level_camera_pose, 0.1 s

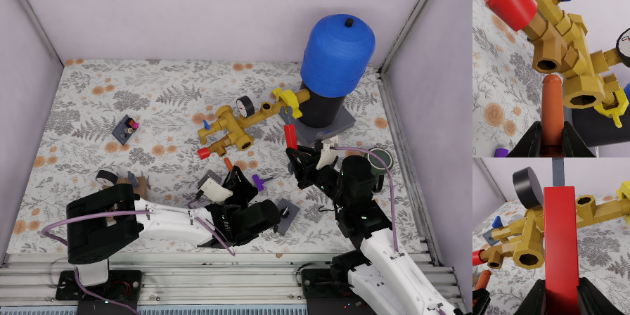R 169 731 434, -57 23 79, 81 29 50, 18. L 26 801 410, -5 23 97, 50 -84 22, 13. Camera 956, 3 87 49, 100 -4 0
R542683359443523579581529550018 L506700353495523597550416522013

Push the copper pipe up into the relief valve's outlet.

R542683359443522579581529550000 L507700353495521598548415521000
